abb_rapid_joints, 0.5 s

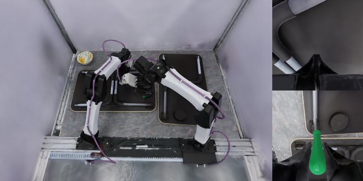R joints 50 107 111 -73 -12 -38, 247 11 220, 6 41 -91, 100 0 6, 21. L joints -20 133 113 -61 1 1, 429 149 45, 14 -7 -99, -36 -93 2, 0. Camera -134 17 944, 47 4 -88, 2 -100 -3
T_ROB_R: MoveAbsJ [49.5,107.0,110.6,-72.9,-12.1,-37.9], vmax, fine, tool0;
T_ROB_R: g_MoveTo 21.3;
T_ROB_L: MoveAbsJ [-20.0,133.2,113.2,-60.9,0.5,0.9], vmax, fine, tool0;
T_ROB_L: g_MoveTo 0.0;

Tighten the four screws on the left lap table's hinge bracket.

T_ROB_R: MoveAbsJ [49.6,107.6,110.2,-75.7,-11.4,-39.5], vmax, fine, tool0;
T_ROB_R: g_MoveTo 0.0;
T_ROB_L: MoveAbsJ [-20.3,133.1,111.0,-61.2,-0.8,0.4], vmax, fine, tool0;
